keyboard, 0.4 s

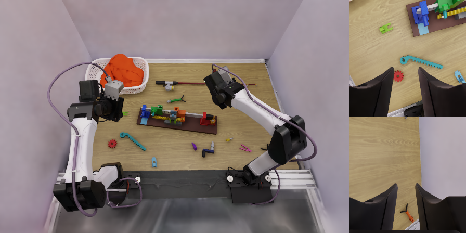R 299 732 525, 56 51 65, 70 -72 -4, 29. L -249 725 428, 25 76 60, 92 0 -38, 41. Camera 938, 0 87 49, 100 -1 0

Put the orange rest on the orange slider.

R> d42 f8 s16 k10 q2 l3
